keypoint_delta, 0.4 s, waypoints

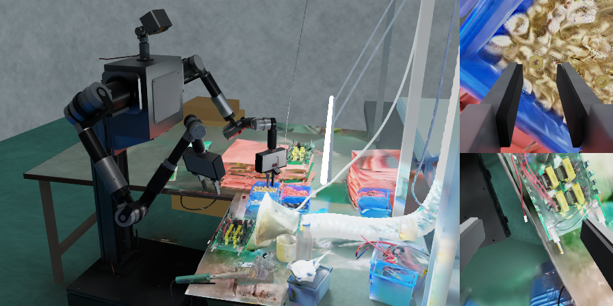R -69 704 1542, 20 95 24, 77 -1 -64, 58. L 187 854 1923, 0 100 0, -81 0 -59, 19. Camera 924, 0 34 94, 100 0 0

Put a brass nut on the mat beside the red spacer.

R502498501497501502504500497 L502523502502499502495499497
